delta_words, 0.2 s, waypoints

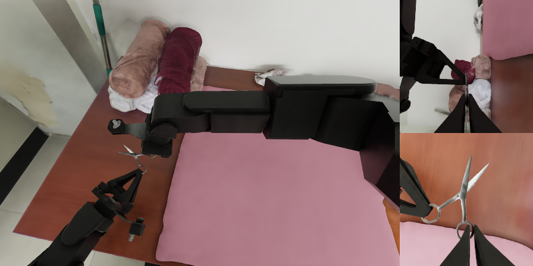R -127 440 205, -38 92 -1, -3 0 100, 5. L -158 451 141, 58 0 81, 2 100 -2, 5. Base. Camera 567, 0 86 51, 100 -1 0

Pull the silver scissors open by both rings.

R right 1 away 8 tipaway 1 ccw 4 close 5 L left 7 down 2 away 1 tipaway 1 cw 5 tipleft 1 close 5
